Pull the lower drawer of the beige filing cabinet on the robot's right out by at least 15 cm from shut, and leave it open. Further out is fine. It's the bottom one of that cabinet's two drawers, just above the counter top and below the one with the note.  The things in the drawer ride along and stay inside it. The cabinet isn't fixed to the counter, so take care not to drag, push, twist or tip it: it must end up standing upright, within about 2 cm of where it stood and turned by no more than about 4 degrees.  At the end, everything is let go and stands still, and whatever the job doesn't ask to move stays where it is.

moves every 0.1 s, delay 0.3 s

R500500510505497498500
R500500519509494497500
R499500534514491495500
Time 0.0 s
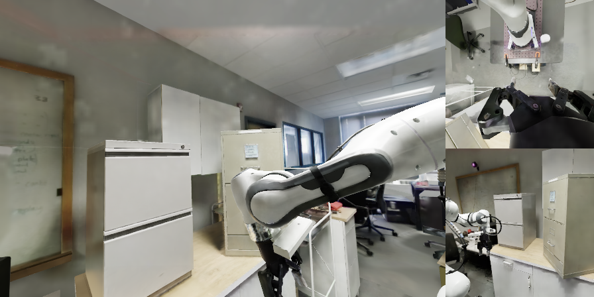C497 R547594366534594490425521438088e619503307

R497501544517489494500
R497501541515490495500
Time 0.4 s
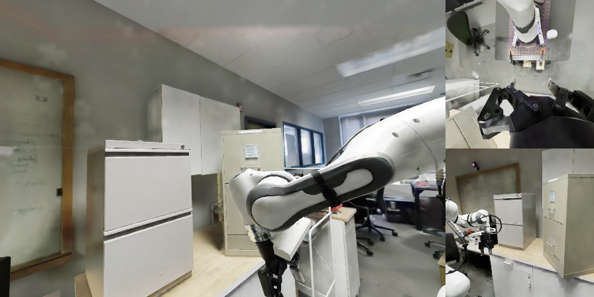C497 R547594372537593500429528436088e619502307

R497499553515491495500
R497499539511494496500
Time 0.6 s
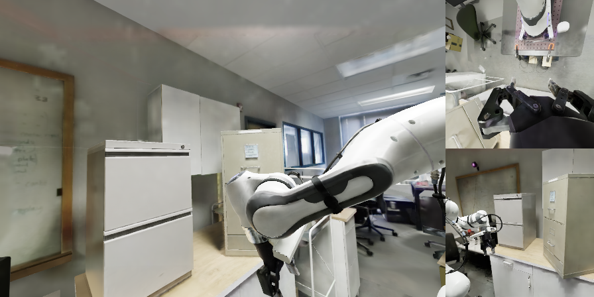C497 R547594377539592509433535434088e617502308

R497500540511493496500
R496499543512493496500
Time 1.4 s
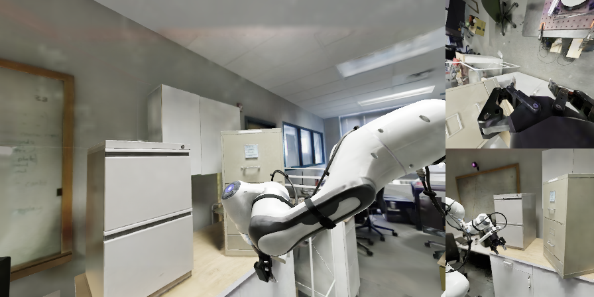C497 R547594401543582536448556435088e611501313

R497501539511494497500
R497500542512493497500
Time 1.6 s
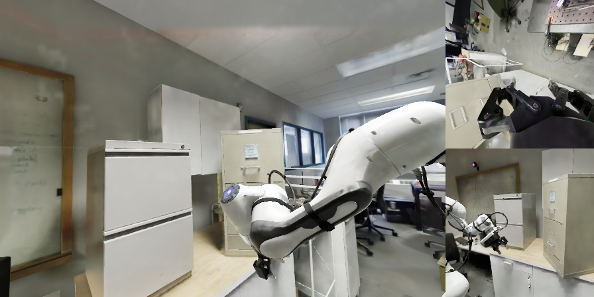C497 R547594407544579543452561436088e610501314

R496499549514492496500
R498501537511494498500
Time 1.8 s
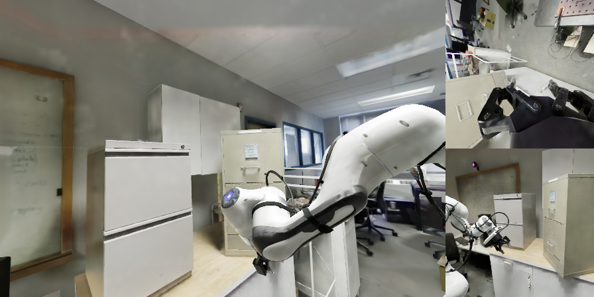C497 R547594413544576548456565438088e609501316

R498502538511494498500
R497501541512493497500
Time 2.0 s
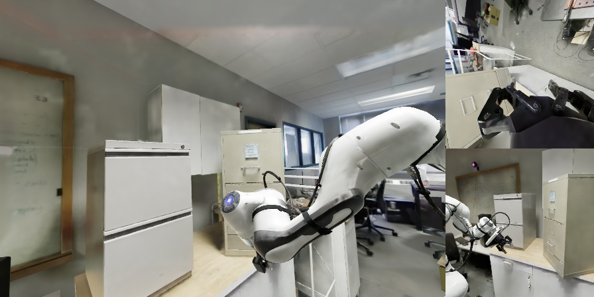C497 R547593419543572555460570441088e607501317

R497499548514491496500
R498501536510494498500
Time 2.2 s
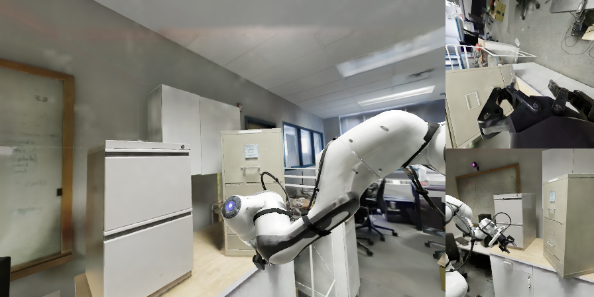C497 R547594425543568560463573443088e606500319

R497502537510494498500
R496500542512493498500
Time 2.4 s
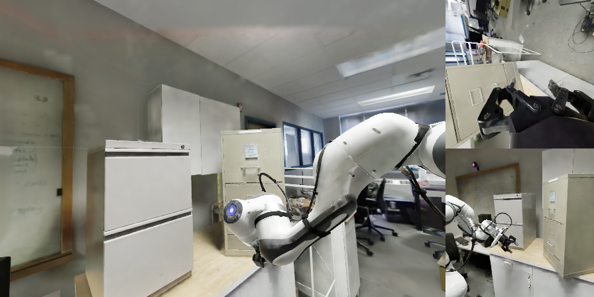C497 R547593431542563566467578446088e604500321

R496498550514491497500
R496500539510493498500
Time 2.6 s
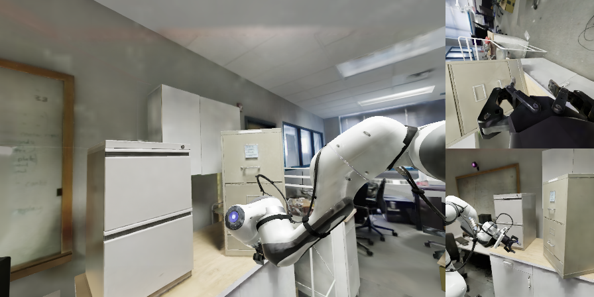C497 R547594436541558570470581450088e603501324

R496501541509493498500
R495500546511492498500
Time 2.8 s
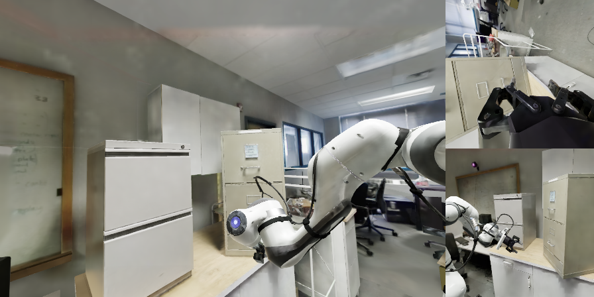C497 R547593441539553575474585454088e602501326

R495498553513491498500
R496501542509494499500
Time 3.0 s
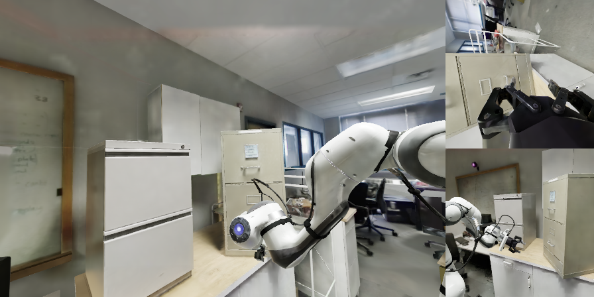C497 R548594447537548580478588458088e601501329

R496502544509494499500
R495500547510492499500
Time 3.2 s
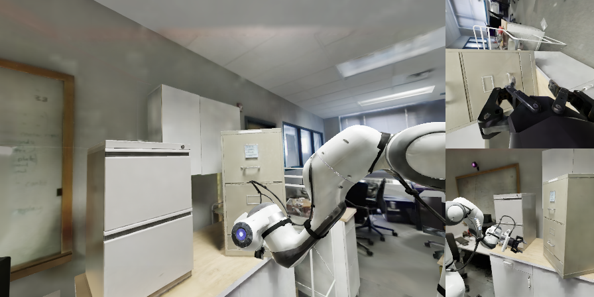C497 R547593452535542584482591462088e600501331

R495499553513491498500
R497500542509493499500
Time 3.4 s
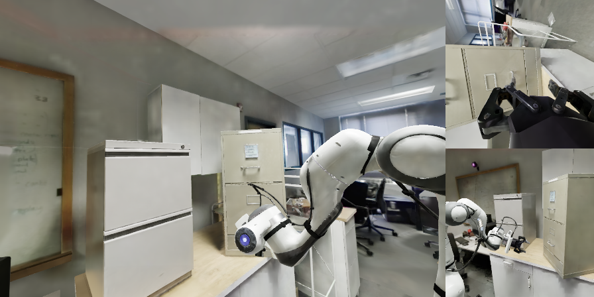C497 R548593458533537587485593467088e598502335

R498502543510493498500
R497500543511492497500
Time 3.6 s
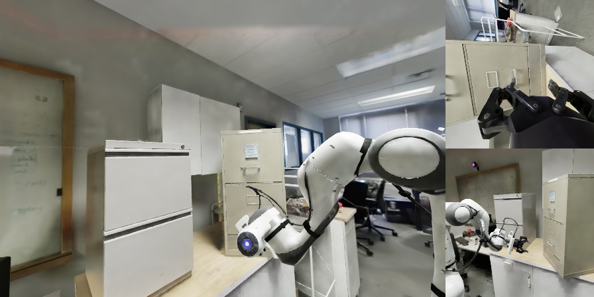C497 R548593464530531590488595471088e597503339

R498498544513492497500
R499499534510495498500
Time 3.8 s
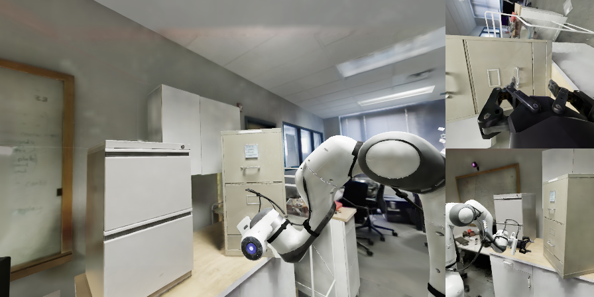C497 R548593469527526593490597476088e596503342

R499499530509495499500
R497497527508495499500
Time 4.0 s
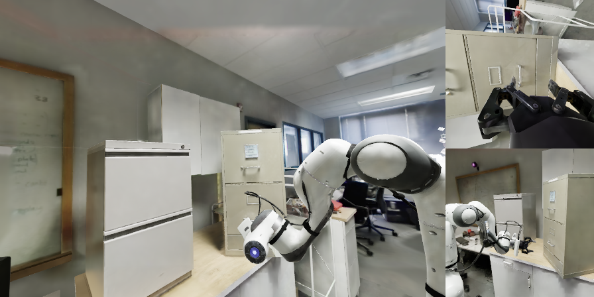C497 R548593474523520595493598481088e596505346

R498496526509495499500
R499496525508496499500
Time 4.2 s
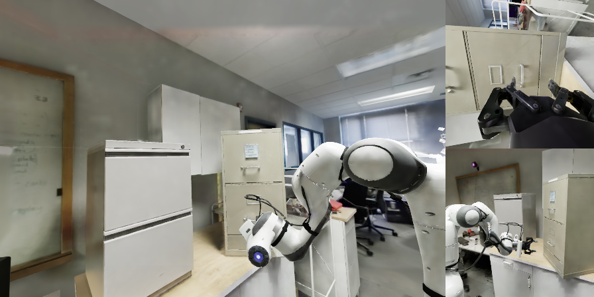C497 R548594479520515597496599485088e595506349

R500497522507496499500
R499498517505497500500
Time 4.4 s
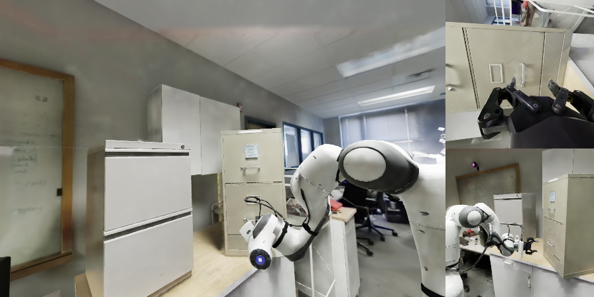C497 R548593481518512598497599489088e594507351

R499498516505498500500
R499497516505498500500
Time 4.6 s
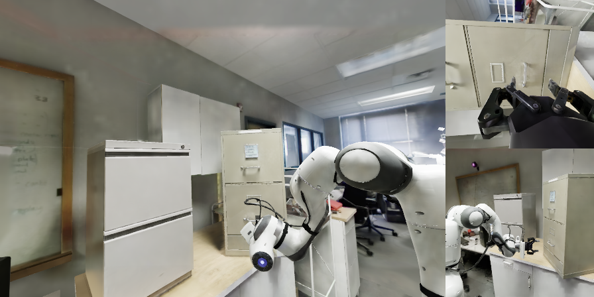C497 R548593484516508598498600492088e594507353

R499497517505497500500
R500497517505497500500
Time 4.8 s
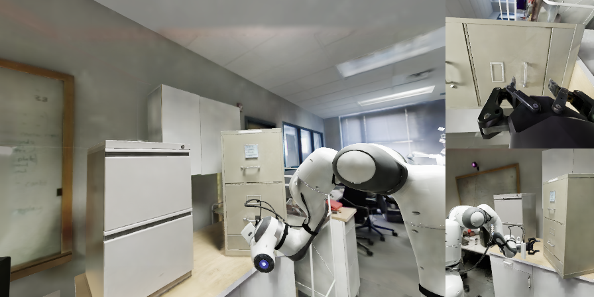C497 R548593486514506599499600494088e594508355

R501498515504498500500
R501498512
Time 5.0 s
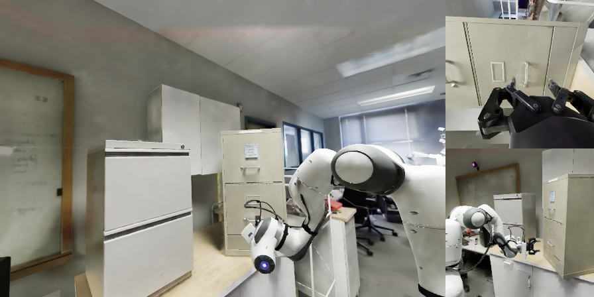C497 R548593487514504599500600496088e593508356

R500497510
R499497508
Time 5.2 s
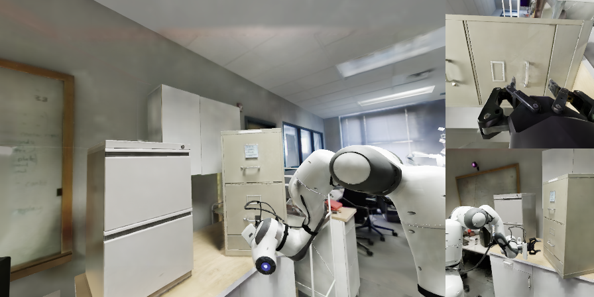C497 R548593488512502599501600498088e593509357

R499496508
R500498507
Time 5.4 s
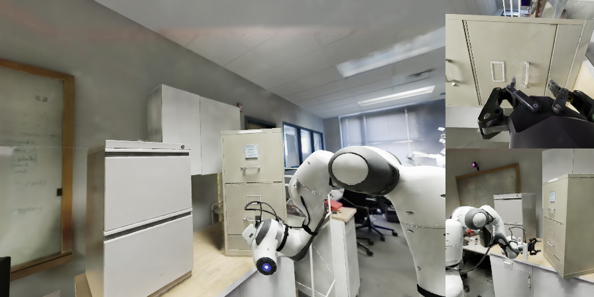C497 R548593489512501599501600498088e593509357

R500499505
R500500503
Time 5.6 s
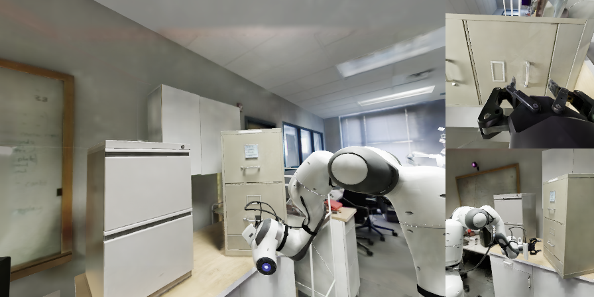C497 R548593489512501599501600499088e593509357

hold
hold
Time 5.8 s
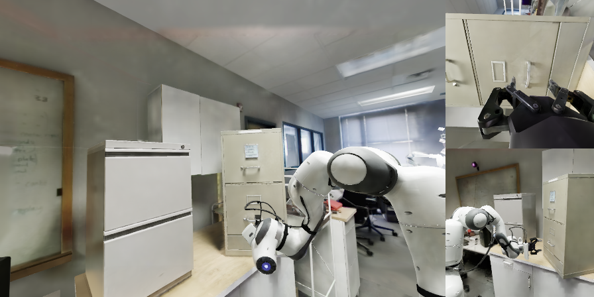C497 R548592490511500599500600500088e593510358

hold
hold
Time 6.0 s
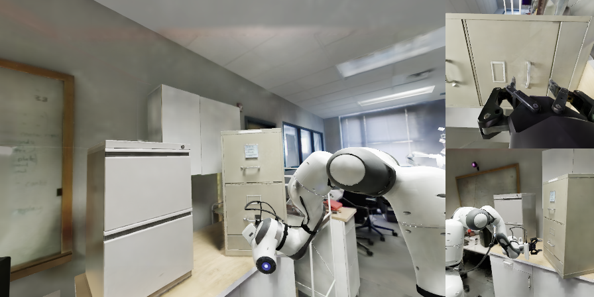C497 R548593491511500599500600500088e593510358

R501500508
R501500518
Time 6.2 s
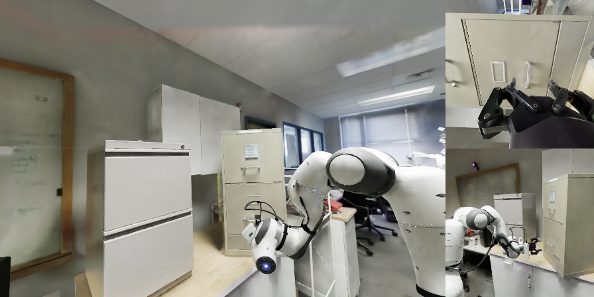C497 R548593491511500599500600500088e593510359

R502500529500499500500
R502502534
R501504531
R499506528497498501500
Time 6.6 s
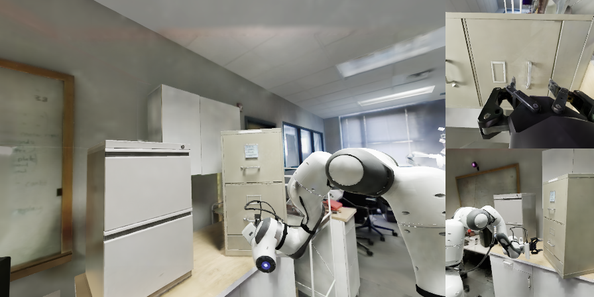C497 R548592493511499599500600501088e593510360

R497505523497498501500
R497504520497498500500
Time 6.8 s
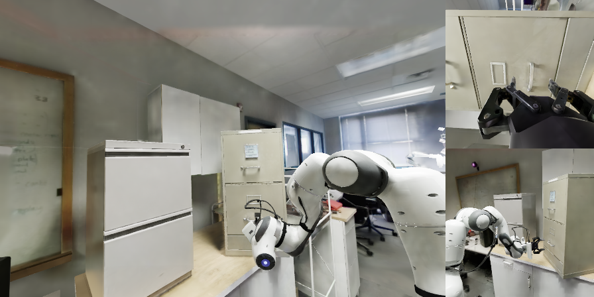C497 R549591497511498599501600502088e593512362

R497504517
R497504512
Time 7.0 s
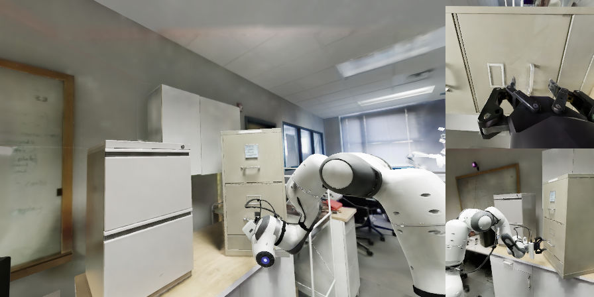C497 R550592501511498599500600502088e592513364

R497504510
R497503510
